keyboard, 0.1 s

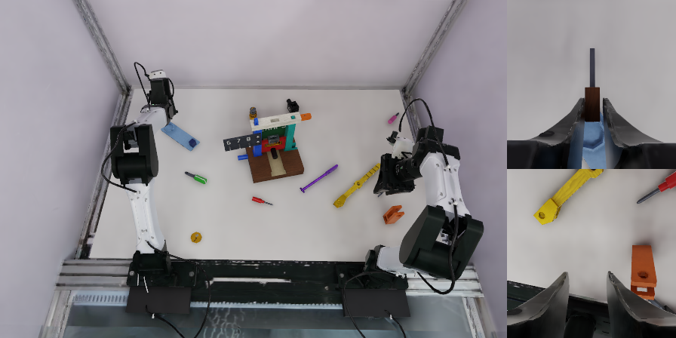R 376 856 414, -23 93 29, 97 23 2, 35. L -341 922 780, -29 59 75, 94 5 33, 14. Camera 990, -1 87 49, 100 1 0

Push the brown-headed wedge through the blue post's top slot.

R> a4 r1 w6 k1 e1 x1 L> d9 r8 s5 q1 x14
